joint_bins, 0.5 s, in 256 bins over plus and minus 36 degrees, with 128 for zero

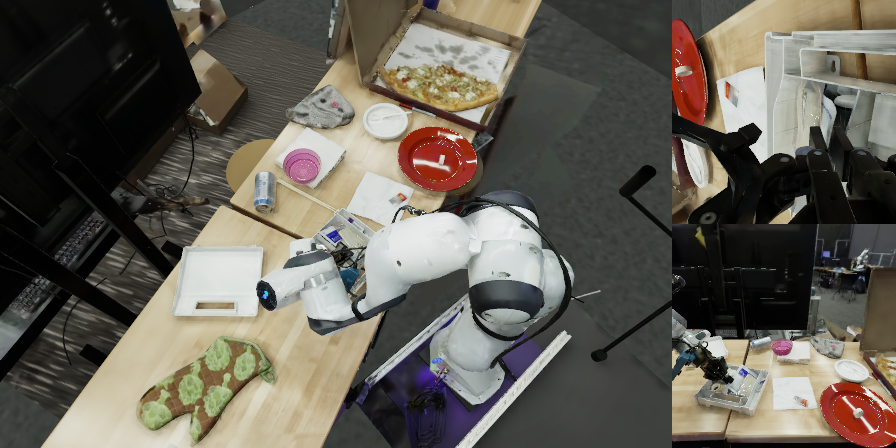R joints 14 -1 26 -140 -41 102 54, 365 101 75, 9 -76 -64, -10 63 -77, 12. Camera 19 429 1169, 36 -30 -89, -64 -77 0

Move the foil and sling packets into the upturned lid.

128 129 129 129 127 127 129 0
